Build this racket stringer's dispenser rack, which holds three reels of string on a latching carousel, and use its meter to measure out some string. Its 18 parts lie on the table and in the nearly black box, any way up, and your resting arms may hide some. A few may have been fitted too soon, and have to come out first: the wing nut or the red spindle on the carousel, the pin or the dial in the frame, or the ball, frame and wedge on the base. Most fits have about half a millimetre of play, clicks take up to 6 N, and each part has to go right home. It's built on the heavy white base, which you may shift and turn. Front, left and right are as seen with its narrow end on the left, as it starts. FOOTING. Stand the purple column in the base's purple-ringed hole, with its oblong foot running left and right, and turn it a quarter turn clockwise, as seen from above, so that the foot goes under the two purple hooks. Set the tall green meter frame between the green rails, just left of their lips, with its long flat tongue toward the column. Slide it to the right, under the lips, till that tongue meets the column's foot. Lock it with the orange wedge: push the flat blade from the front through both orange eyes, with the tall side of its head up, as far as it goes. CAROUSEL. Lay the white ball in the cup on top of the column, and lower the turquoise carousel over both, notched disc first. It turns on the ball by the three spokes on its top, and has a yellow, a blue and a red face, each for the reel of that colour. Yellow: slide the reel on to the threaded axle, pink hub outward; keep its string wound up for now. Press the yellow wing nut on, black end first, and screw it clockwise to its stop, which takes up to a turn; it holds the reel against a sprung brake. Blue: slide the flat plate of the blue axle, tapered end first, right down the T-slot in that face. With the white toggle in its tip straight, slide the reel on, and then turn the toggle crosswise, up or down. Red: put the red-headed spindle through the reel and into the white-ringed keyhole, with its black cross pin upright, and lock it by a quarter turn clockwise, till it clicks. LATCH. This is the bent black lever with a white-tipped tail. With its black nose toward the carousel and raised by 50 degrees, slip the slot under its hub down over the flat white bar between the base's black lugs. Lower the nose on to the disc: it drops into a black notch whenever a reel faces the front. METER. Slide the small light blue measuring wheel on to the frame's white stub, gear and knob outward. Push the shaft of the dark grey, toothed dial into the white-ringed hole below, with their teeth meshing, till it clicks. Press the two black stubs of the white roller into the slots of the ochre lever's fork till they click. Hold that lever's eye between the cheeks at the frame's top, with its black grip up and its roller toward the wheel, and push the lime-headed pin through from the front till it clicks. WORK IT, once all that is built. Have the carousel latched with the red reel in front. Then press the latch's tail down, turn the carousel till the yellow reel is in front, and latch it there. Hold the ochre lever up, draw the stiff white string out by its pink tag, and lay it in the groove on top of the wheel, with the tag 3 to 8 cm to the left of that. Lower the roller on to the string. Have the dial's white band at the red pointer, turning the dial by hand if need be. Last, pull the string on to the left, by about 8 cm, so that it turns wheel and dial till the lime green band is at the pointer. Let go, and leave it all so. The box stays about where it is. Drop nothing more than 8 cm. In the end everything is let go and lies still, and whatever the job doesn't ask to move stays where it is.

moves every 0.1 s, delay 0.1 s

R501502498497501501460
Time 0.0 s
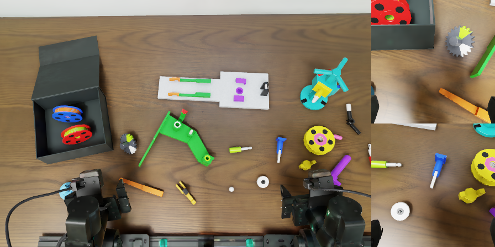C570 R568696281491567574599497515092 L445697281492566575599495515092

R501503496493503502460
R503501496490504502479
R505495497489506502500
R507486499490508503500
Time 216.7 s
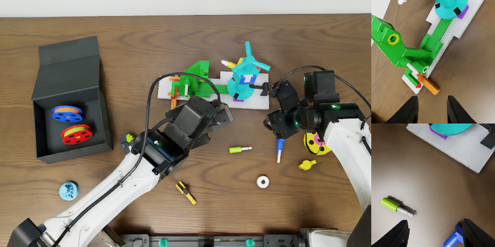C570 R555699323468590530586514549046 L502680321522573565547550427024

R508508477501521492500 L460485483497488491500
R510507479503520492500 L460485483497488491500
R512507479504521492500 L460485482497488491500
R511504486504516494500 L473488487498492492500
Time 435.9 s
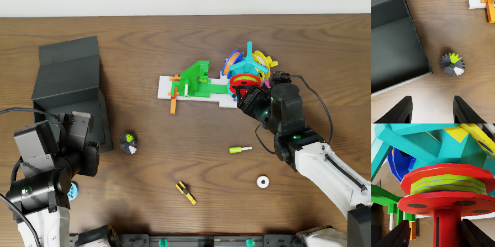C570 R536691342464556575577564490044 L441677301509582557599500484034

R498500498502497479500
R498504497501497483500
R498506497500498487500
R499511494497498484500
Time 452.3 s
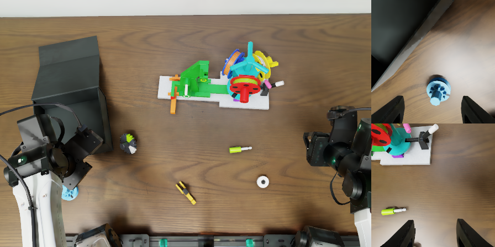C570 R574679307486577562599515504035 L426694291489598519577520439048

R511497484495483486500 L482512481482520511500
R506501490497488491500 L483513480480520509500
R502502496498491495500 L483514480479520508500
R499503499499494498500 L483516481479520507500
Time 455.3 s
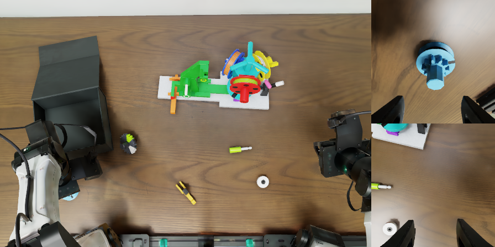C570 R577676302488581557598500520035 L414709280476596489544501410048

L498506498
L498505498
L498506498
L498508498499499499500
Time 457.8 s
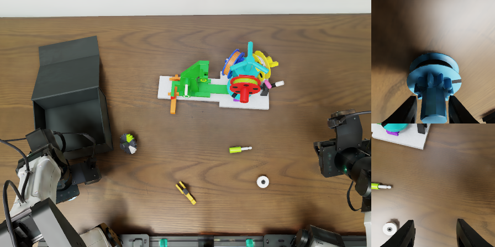C570 R577676302488581557598500520035 L411720279477596487545499411023

L500500500500500500482
L500500500500499500482
L500500500500499500482
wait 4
L496484507502500501490
L492468513504500502490
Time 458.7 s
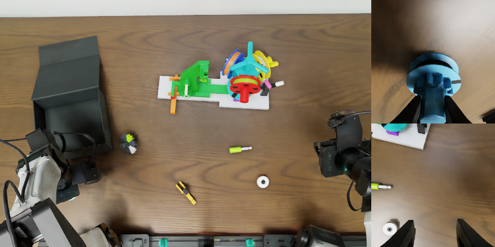C570 R577676302488581557598500520035 L411720278477596487545499411019

L499450520508503507490
L506439526512506512490
L515453519512508515490
L518470512512507517490
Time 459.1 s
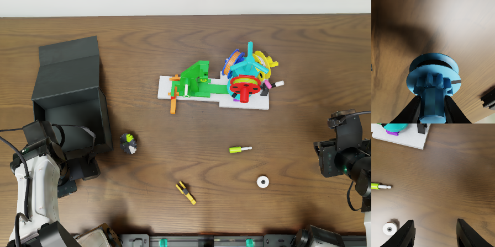C570 R577676302488581557598500520035 L413707282472596493540505409019

L517481509513506517490
L516485508514504517490
L515484514517503516490
L515483520521502516490
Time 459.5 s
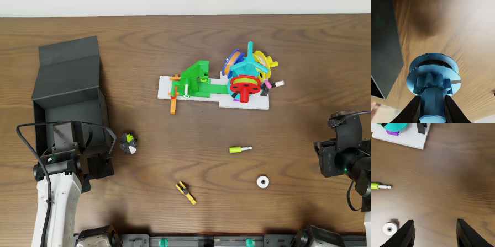C570 R577676302488581557598500520035 L421702286458590509527522406019

L518483521523502514490
L520483522524501512490
L524484523525500510490
L526485524525499509490
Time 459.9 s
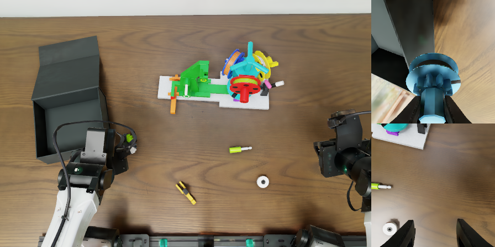C570 R577676302488581557598500520035 L428699293449581529516542411019

L528485522526498506490
L529484521526497504490
L520485515521496502490
L522486514521497500490
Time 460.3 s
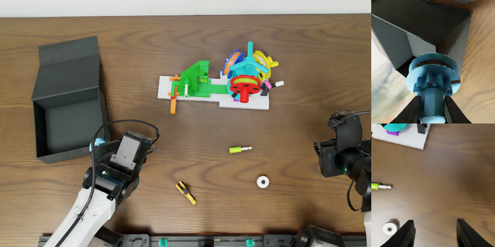C570 R577676302488581557598500520035 L440696302447568551509564424019

L527485516523499499490
L525487513520500499490
L526489512519500498490
L530489513520501496490
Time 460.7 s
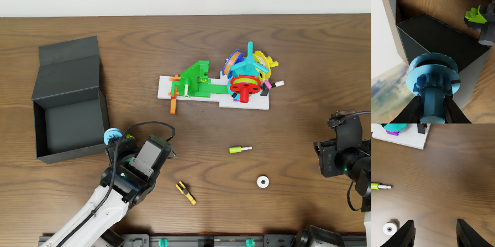C570 R577676302488581557598500520035 L450693307450558565509578438019

L528490511518501496490
L528492509517501495490
L532492509518502494490
L528493507516502495490
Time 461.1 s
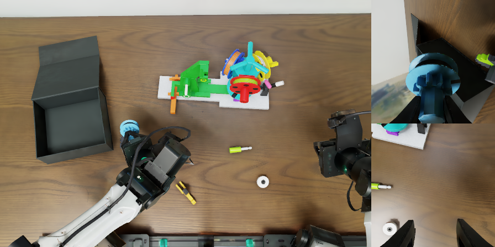C570 R577676302488581557598500520035 L461692312457548576512587452019

L529494506516502494490
L532494507517502492490
L527495505514502494490
L526497505514501493490
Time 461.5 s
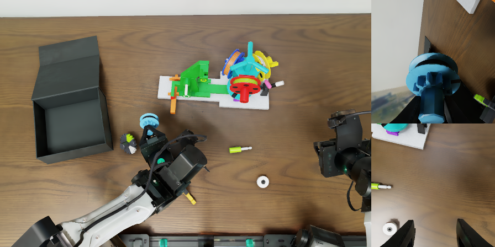C570 R577676302488581557598500520035 L473692316466539586519592466019

L530496506516502490490
L534499507516503489490
L531502505515503490490
L527507506512502493490
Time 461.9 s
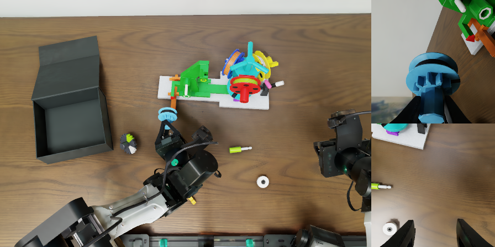C570 R577676302488581557598500520035 L484691319474528592532593481019

L523511507510502495490
L516517512507501497490
L510520513505500500490
L507520513503500502490
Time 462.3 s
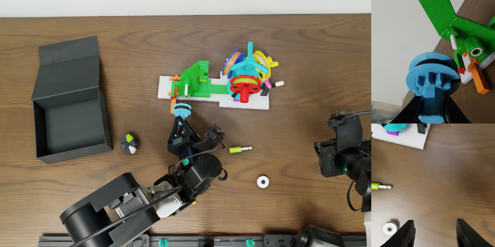C570 R577676302488581557598500520036 L493694324480517597545589494019

L505513511
L505506514
L507500516
L508498516
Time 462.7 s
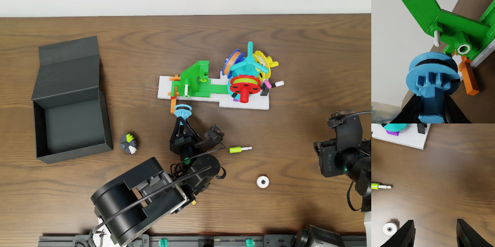C570 R577676302488581557598500520036 L494701327479515597543590495019

L507499514
L507499513
L507499513
L507498513502501498490
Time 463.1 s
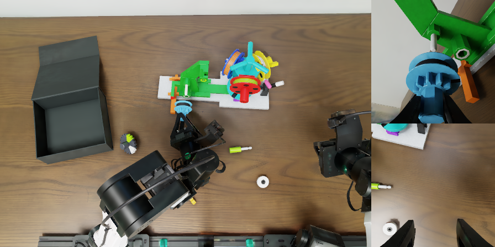C570 R577676302488581557598500520036 L494703330479515597543590495019

L507498512502501498490
L507497509
L506496507
L506494505
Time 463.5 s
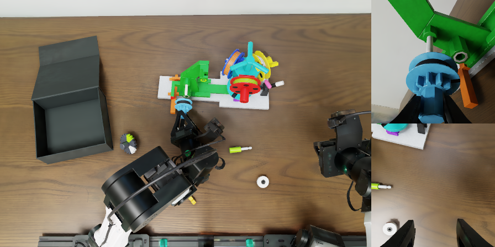C570 R577676302488581557598500520036 L494704332480515597543590495019

L506494505
L506494505
L506494505
L504495504
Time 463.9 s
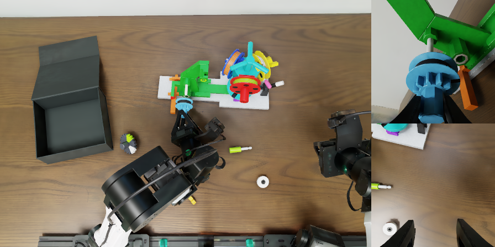C570 R577676302488581557598500520036 L494704332480514597543590495019

L502497502
L501499501
hold
hold
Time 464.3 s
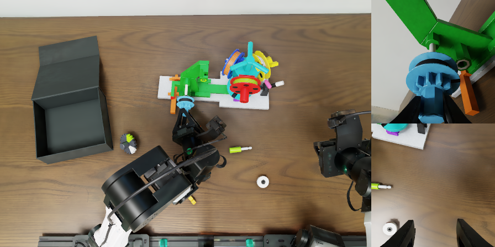C570 R577676302488581557598500520036 L495703333480514597544590496019

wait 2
L500500503501501500490
L499500506502502500490
L499501508
L500503506500502502490
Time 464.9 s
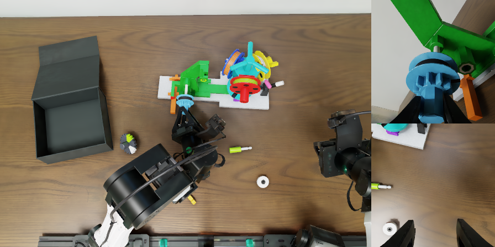C570 R577676302488581557598500520036 L495702334480511597546589499019

L502501503
hold
hold
hold
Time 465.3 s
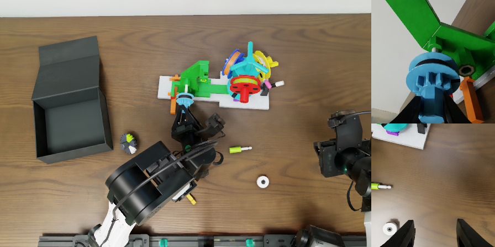C570 R577676302488581557598500520036 L495702336482511598545590498019

hold
L500500502
L501501504
L501500506
L501500507
L501500508
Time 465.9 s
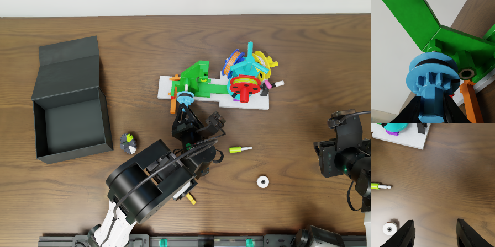C570 R577676302488581557598500520036 L495702337482511598545589498019

L501501509
L501500509
L501499509500501500490
L501499509
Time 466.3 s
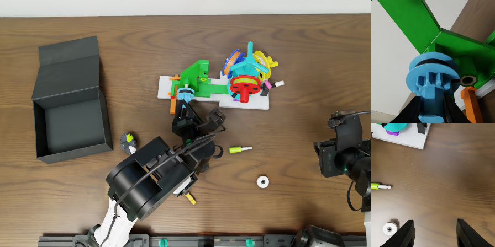C570 R577676302488581557598500520036 L495702339482511598545589498019

L501499509
L501499509
L501499509
L501499510
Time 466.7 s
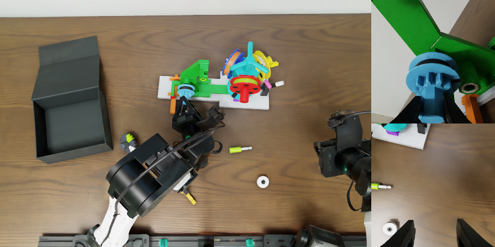C570 R577676302488581557598500520036 L496702342483511598545589498019

L501499509
L502499505
L503499501
L503499501
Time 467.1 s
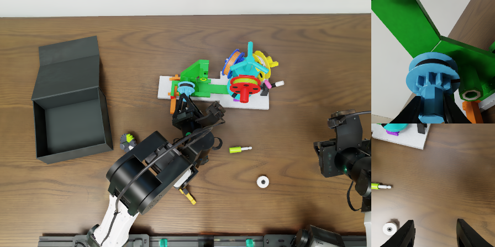C570 R577676302488581557598500520036 L496702344483511598545589498019

L503499501
L503499501
L503499501
L502499500
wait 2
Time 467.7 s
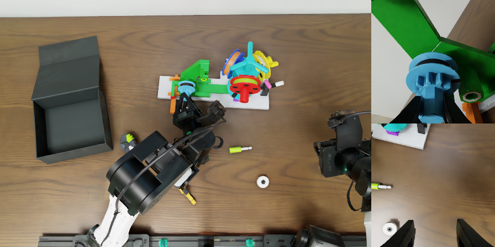C570 R577676302488581557598500520036 L496702345482511598545590498019

L501500500500501500514
L501500500500501500514
L501500500500501500512
hold
hold
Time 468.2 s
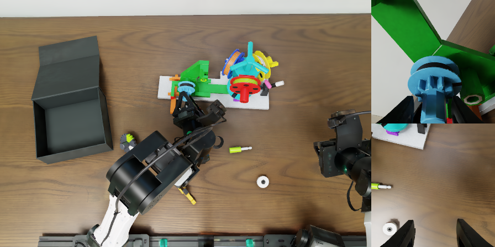C570 R577676302488581557598500520036 L496702345483511598545589498032

hold
L499501498
L499501498
L498501498
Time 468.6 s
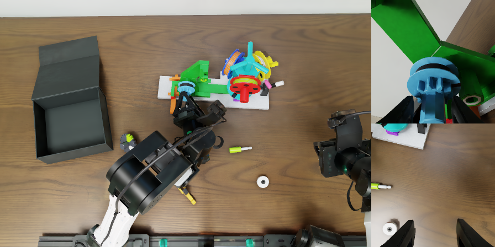C570 R577676302488581557598500520036 L497702345483511598545589498032

L498501499
L498501498
L498501498
L499501499
hold
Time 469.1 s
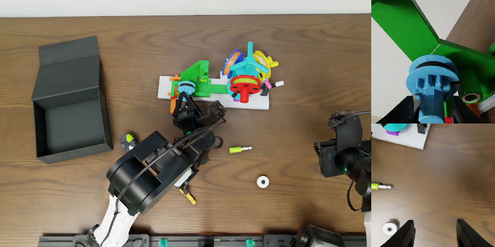C570 R577676302488581557598500520036 L496702345483511598545589497032

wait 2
L497498486
L495497472
L490489464496501504500
L489477464494502506500
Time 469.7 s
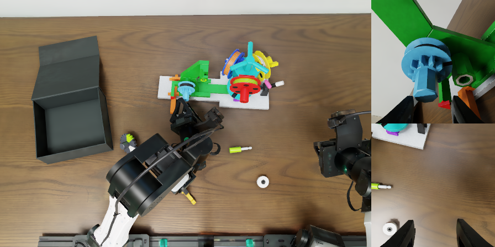C570 R577676302488581557598500520036 L495705339485514598541591493032

L475474477491501507500
L466479487490501507500
L474488495492502504500
L473495495490503505500
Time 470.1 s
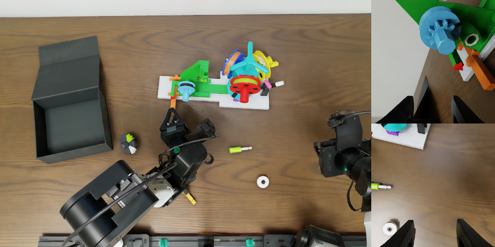C570 R577676302488581557598500520036 L488699331485524596530594482032

L470501490486505508500
L477499492490505506500
L478497491490505504500
L473504487485506506500
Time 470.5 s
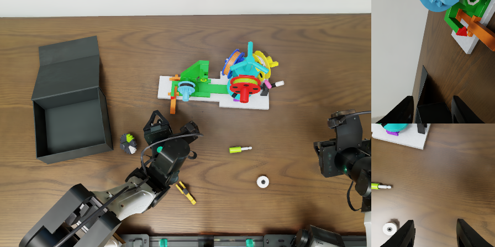C570 R577676302488581557598500520036 L477699327485536592522592467032

L475503488488505504500
L477499488488506502500
L474503483483507503500
L481501487488506501500
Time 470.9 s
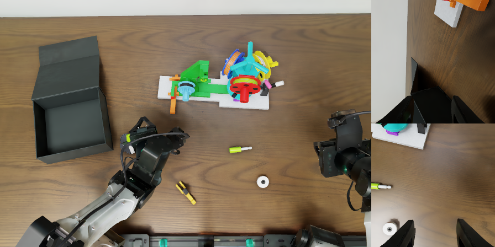C570 R577676302488581557598500520036 L467701322485551584514586450032

L485495489490508498500
L482498484485509498500
L479500477481509497500
L486496479483510494500
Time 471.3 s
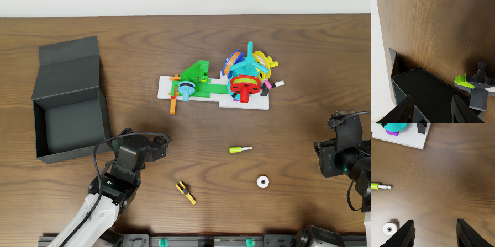C570 R577676302488581557598500520036 L456704314486567573511574434032

L496492489490510493500
L499493489492510491500
L499494487491509490500
L498494487491508490500
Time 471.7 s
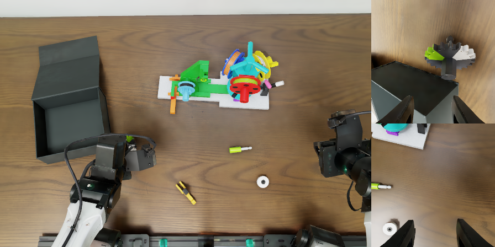C570 R577676302488581557598500520036 L451706306494580560511560421032

L503490496496507492500
L506493504500506494500
L506497508501504496500
L504501509501502497500
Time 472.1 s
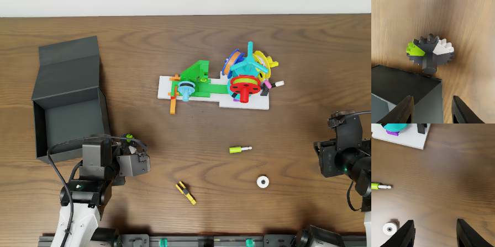C570 R577676302488581557598500520036 L450707303502584554511554416032

L502503508500501497500
L501505506
L501507504
L501508503
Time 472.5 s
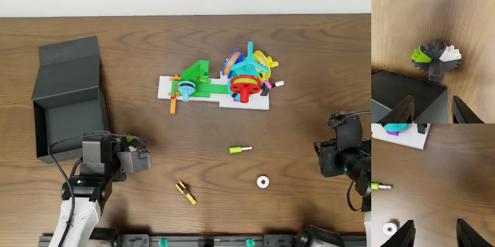C570 R577676302488581557598500520036 L451708306504583555511555417032

L500509501497501498500
L500507499497500498500
L500504499
hold
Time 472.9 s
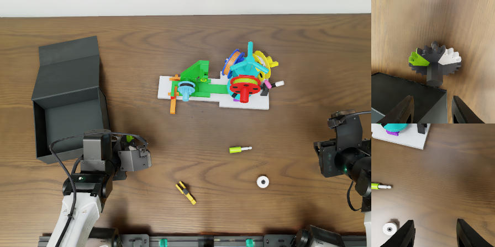C570 R577676302488581557598500520036 L451710306505584554511553416032

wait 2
L499505502
L498507504
L498509503
L499510502
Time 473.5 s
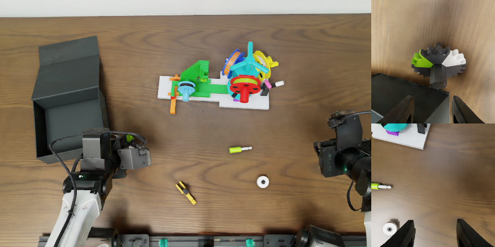C570 R577676302488581557598500520036 L451710308506584555512554417032

L500510502
L500510502499500499500
L499510500
L499507499
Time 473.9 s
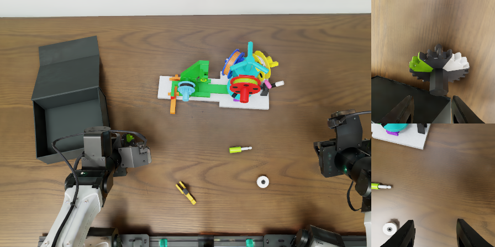C570 R577676302488581557598500520036 L451713309506583555512554417032

L500504498
L500502498
L500502499
L500502499
L500502499
L500502498
hold
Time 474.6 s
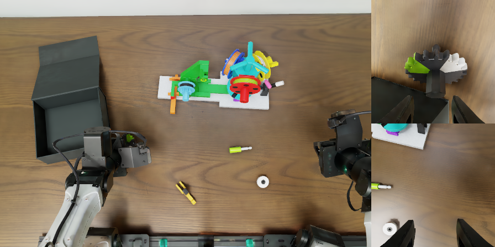C570 R577676302488581557598500520036 L450714309506584554513553416032

hold
hold
L501503503
L502506504
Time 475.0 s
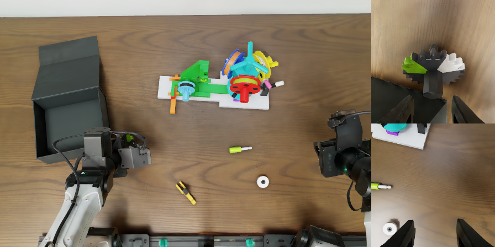C570 R577676302488581557598500520036 L450715309506584554513553416032

L502509504
L502507501499501500500
L502506502
L502506503
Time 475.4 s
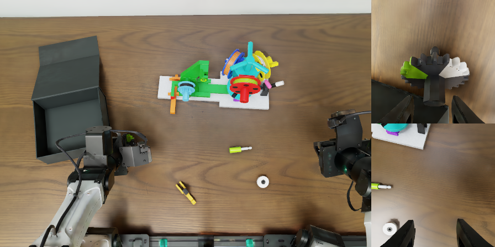C570 R577676302488581557598500520036 L451717310506584554513553416032

L503508504
L503507502
L502505500
L502502500
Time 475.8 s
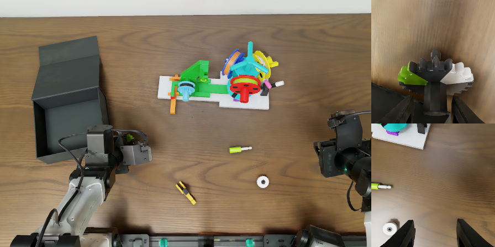C570 R577676302488581557598500520036 L451719312507584554513553416032

L502501500
L502500500
L502500500
L502500500
L501500500500500500468
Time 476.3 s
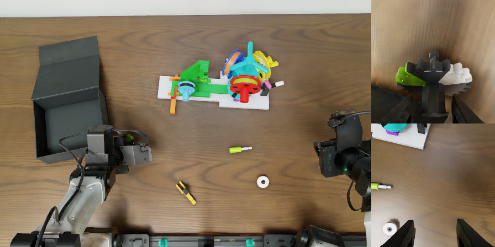C570 R577676302488581557598500520036 L451719312507584554513553416032

L501500500500500500468
L501500500500500500484
L501500500500500500484
L501500500500500500484
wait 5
L502478508504501498490
L505456516508502497490
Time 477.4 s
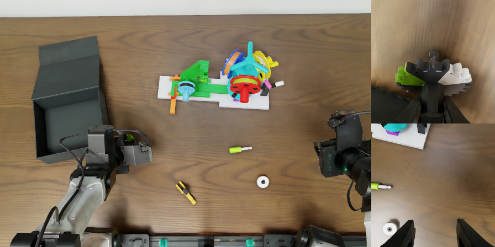C570 R577676302488581557598500520036 L451719312507584554512553416017

L507447522508496499490
L509445528510489501490
L513466525506481502490
L513483523505474502490
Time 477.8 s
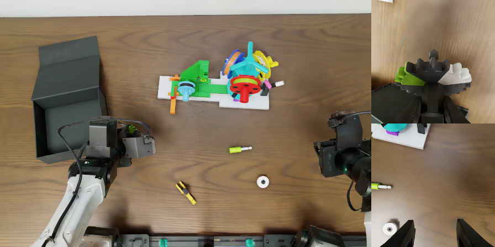C570 R577676302488581557598500520036 L454709315507582556513555418017

L515491523507471501490
L515491524510469500490
L517485525516469498490
L519483526519470497490
